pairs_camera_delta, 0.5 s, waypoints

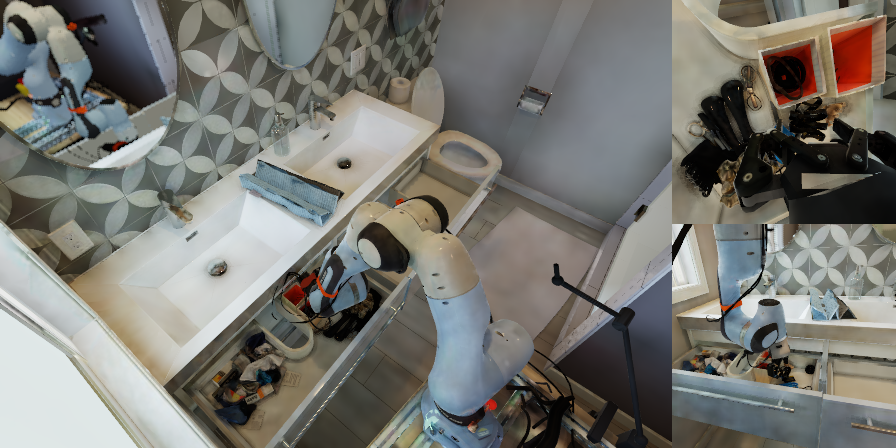R -50 264 1412, -19 52 83, -56 -76 34, 84. Camera 1043, 0 -65 -76

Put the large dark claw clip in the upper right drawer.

position x=-11 y=+10 z=+27 rotation rx=+1.2 ry=-0.7 rz=+0.5
